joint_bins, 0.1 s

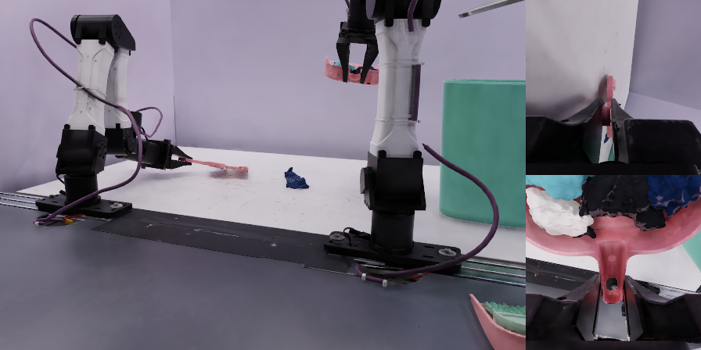R joints 22 92 110 -90 -1 13, 259 -186 270, 26 13 -96, 17 -98 -8, 25. L joints 15 113 18 74 28 -81, 373 290 37, 92 -24 -31, 30 -6 95, 8. Camera -676 -364 280, 90 37 -23, 38 -93 0

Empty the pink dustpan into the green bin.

126 128 113 137 130 127 0 128 128 128 128 128 128 0
